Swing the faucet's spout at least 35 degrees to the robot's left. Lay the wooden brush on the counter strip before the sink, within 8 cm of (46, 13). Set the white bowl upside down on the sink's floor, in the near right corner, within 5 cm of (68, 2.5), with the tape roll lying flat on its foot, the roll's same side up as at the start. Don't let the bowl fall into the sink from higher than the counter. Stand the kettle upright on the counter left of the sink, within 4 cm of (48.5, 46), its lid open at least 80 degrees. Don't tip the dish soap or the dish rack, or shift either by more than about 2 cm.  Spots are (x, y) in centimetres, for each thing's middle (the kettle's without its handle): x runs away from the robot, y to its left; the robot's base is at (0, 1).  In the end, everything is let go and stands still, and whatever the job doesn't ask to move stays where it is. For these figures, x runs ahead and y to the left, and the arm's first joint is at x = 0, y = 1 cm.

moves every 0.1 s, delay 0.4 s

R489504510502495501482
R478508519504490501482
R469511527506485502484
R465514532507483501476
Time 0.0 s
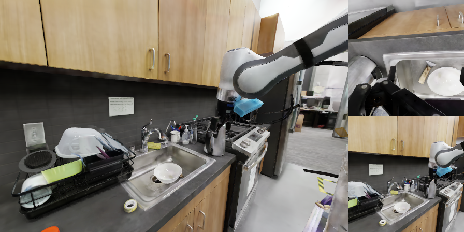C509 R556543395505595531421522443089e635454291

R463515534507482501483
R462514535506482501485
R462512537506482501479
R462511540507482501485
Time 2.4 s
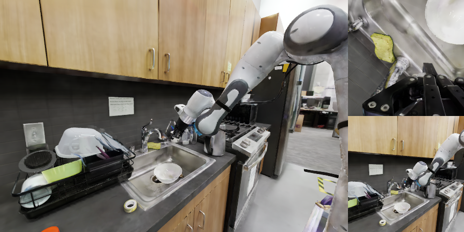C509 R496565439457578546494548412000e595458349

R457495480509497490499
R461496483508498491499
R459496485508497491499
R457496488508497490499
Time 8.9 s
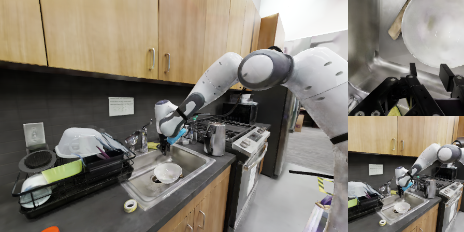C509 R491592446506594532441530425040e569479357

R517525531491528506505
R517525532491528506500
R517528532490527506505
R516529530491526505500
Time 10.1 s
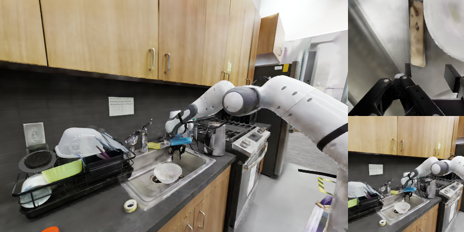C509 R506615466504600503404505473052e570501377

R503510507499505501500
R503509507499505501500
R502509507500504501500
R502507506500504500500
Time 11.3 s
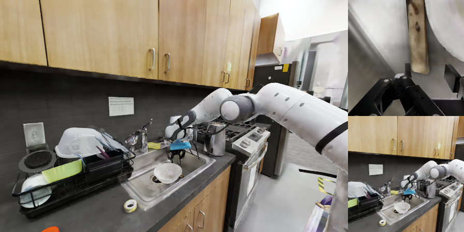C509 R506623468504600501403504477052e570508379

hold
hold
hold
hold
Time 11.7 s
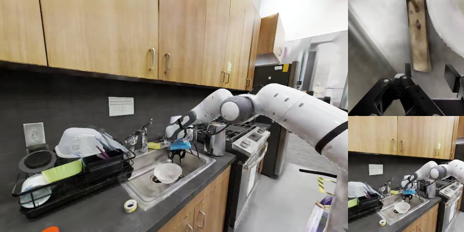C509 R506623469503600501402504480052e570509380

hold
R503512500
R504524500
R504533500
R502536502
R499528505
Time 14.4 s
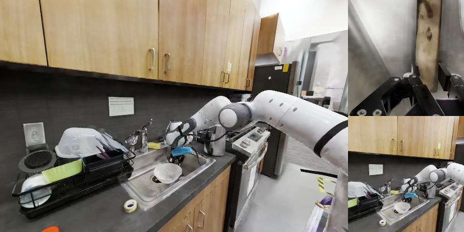C509 R506632470503600503408504460032e570516382

R515442477496471497490
R516444467496471497490
R518448459496472497490
R517463462496480496490
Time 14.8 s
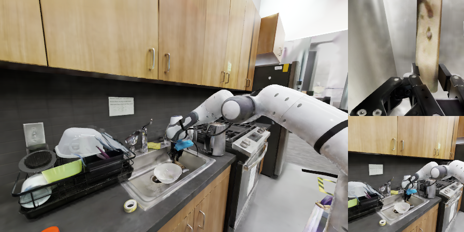C509 R504622472501600506423504437032e572509382

R517476469497488496490
R517487477497493497490
R515492483497496497490
R513494487498498498490
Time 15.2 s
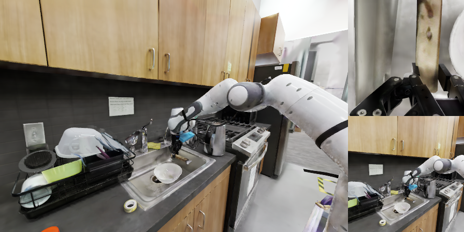C509 R505608468500600506443504418032e576498380

R511493489498498498490
R510492491
R507493494
R505496496
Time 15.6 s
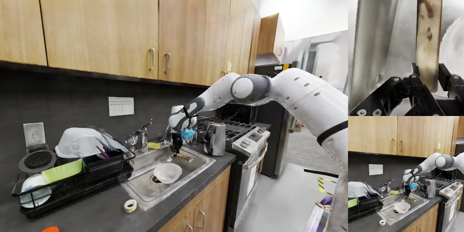C509 R506605464501600504449504414032e578492377

R502499498
hold
R499502501
R499502501
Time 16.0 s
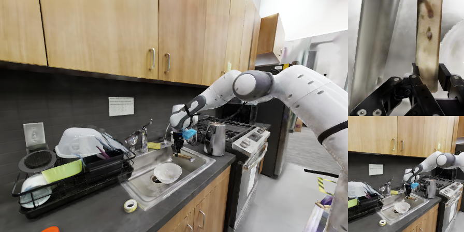C509 R509603462502600504450504413032e579489376

R498501502
R498501502
R498501502
R498501502
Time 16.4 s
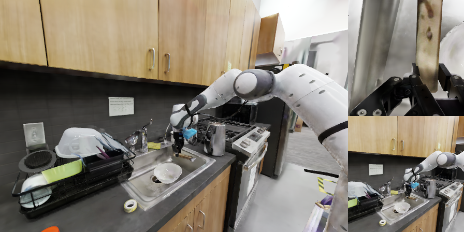C509 R509603461503600503450504413032e579488376

R498501502
R498501502
R498501502
R498501502
R498501502
R498501502
R498501502
R499501501
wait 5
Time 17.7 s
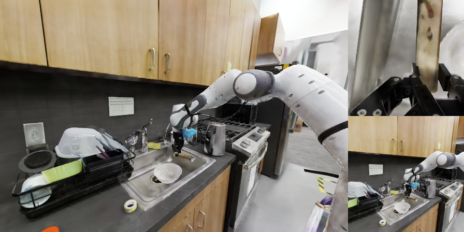C509 R509603462503600503450504413032e579489376

R501494486500494500490
R502488472500487500490
R504487468500486500490
R507482459500483501490
R509479453501481501490
R511481456502483501490
R513480453502481501490
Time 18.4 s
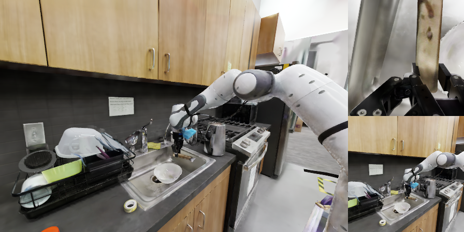C509 R508603459503600502455503411032e579488375

R514481451503479501490
R514483456503482501490
R514484454503481501490
R515484451503479502490
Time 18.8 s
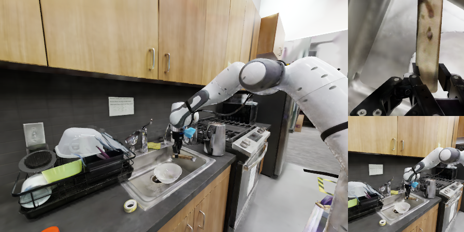C509 R508599449502600501470502405032e581481371

R514486458503481502490
R515487455503480501490
R515487453504479501490
R514489459504482501490
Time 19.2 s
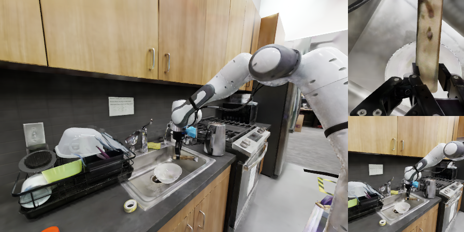C509 R509595437502600501488501401032e584473365

R514490456504481502490
R515491454504479502490
R514492461504481502490
R514493458504481502490
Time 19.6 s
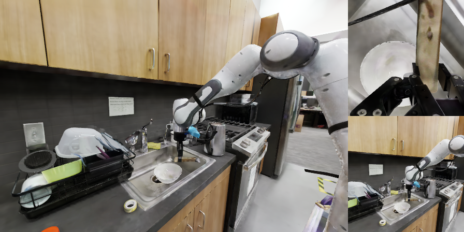C509 R511593425501600500506500400032e588467359

R514494455504479502490
R513495461504482502490
R514496458504481502490
R514496456503479502490
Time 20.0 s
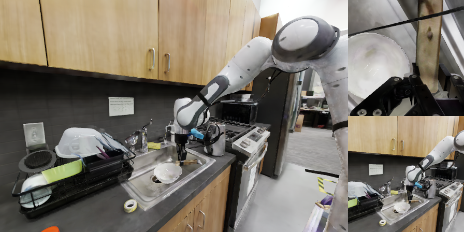C509 R512592414501600500524500403032e591462354

R513496462503482502490
R513497458503482502490
R513497456503481503490
R512497461503483503490
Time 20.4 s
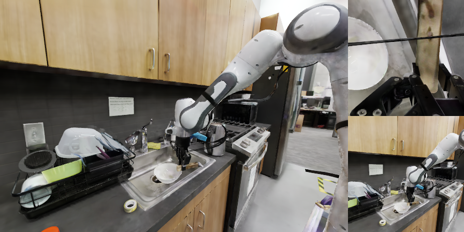C509 R513592404501600500539500408032e593459349

R511505468503486503490
R511511476503489503490
R509515480503491503490
R507516483503492503490
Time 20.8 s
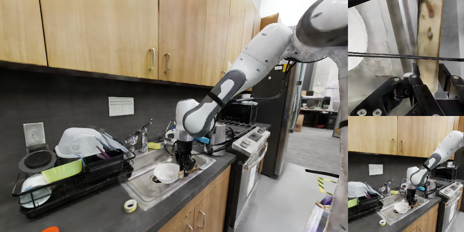C509 R515593391501600500557500418032e595456343

R505514485503493502490
R503512489503493502490
R502511492503495502490
R501511495503496502490
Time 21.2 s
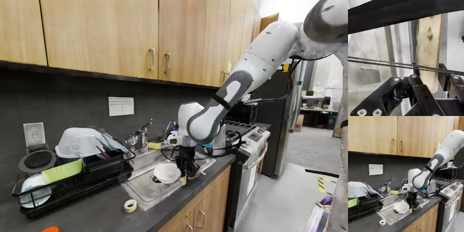C509 R517596385500600500565500424032e596455341

R501512496503497502490
R501512497503498502490
R501512497503499503490
R501509498503499503490
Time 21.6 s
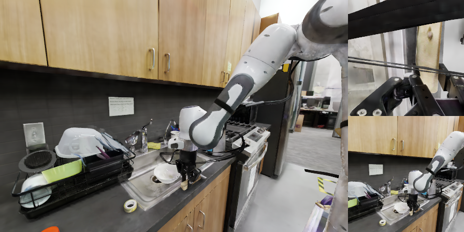C509 R518599382500600500568500426032e595456342

R502506498503499502490
R502503498503499502490
R501502498503500502490
R501501498503500502490
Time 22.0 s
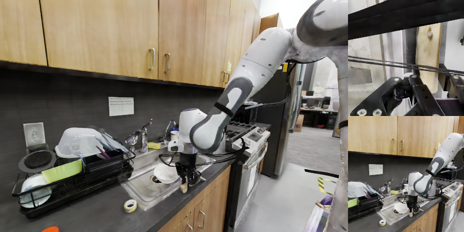C509 R518602382500600500569500427032e594456343

R501501498503500502490
R502501498503499502490
R502500498
R502500498
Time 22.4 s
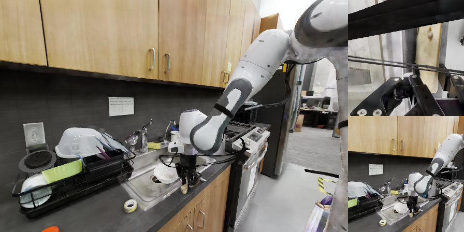C509 R518603382500600500569500427032e594457344

R503500498
R503500498
R503500498
R503500499
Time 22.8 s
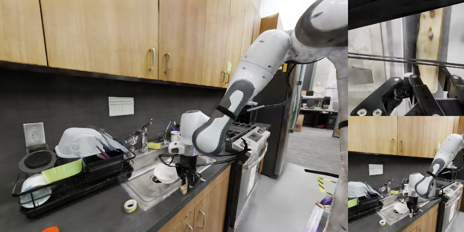C509 R518603382498600502569503428032e594457344

R502500499
R502500499
hold
hold
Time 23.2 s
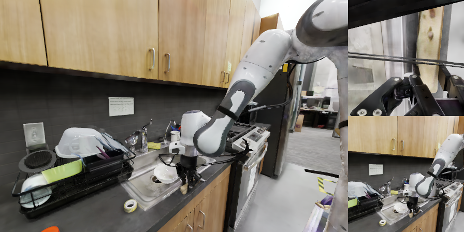C509 R518603381497600503569504428032e594457344

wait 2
R501500500500500499515
R501500500500500499515
R500500500499501499515
R499499501499501500510
R497498502
R497498502
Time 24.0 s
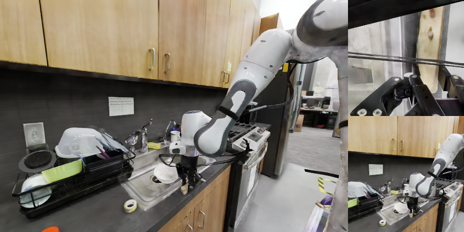C509 R518603381497600503569504428034e594456343

R497498501
R497498501
R497498501
R497498501
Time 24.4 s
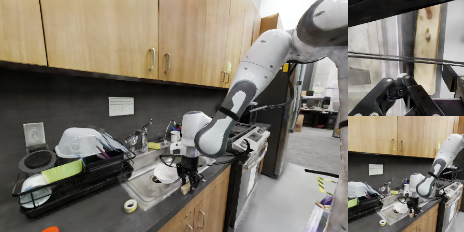C509 R519603381498600503569503428047e594456343

R498499500
hold
R499479506500498500500
R498458512501497501500
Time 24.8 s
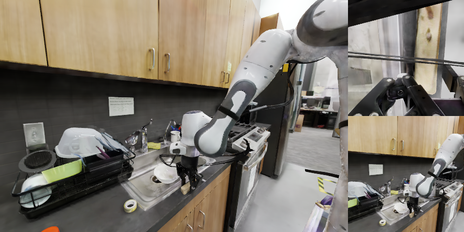C509 R519603381498600503569504428047e594456343

R495458527502494502500
R495466538503492503500
R495479544503491503500
R497492533501493502500
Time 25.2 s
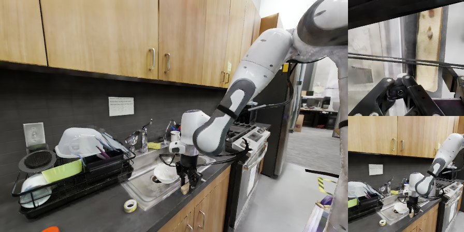C509 R518601382498600502569503427047e595456343

R495499535501492503500
R492503538500491503500
R489504546500490504500
R490506538500492504500
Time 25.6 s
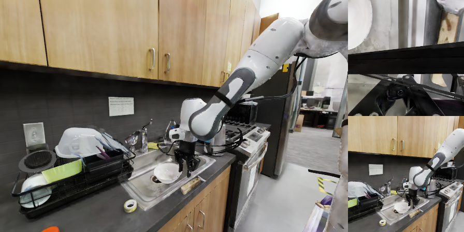C509 R516590392494600504573507432047e598454340

R492509540501490505500
R493511542501487506500
R493511547502486507500
R495514552503482509500
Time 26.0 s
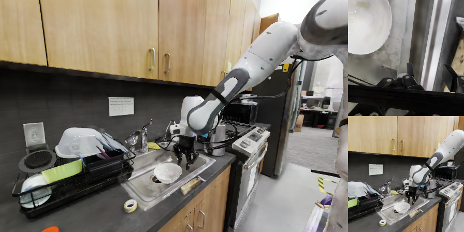C509 R514588402491599505578510438047e598455344

R498518553504480511500
R497517539503484509500
R500520534504483510500
R501521531505480511500
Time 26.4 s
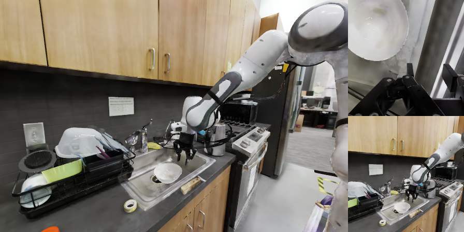C509 R514588414487599505584514447047e598458351

R505524531505477513500
R509526532505476513500
R510530533505476513500
R507532531506477513500
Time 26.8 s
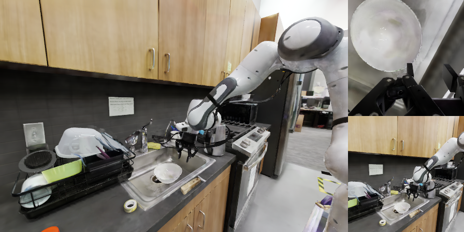C509 R515591425480598504590520461047e599461358

R501527523505483511500
R493527516503488509500e521532537
R487526510503492507500e514531532
R485525508503494505500
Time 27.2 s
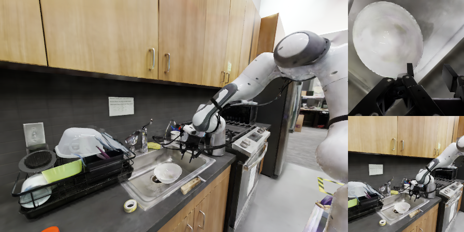C509 R520598434468595500594532487047e606466368

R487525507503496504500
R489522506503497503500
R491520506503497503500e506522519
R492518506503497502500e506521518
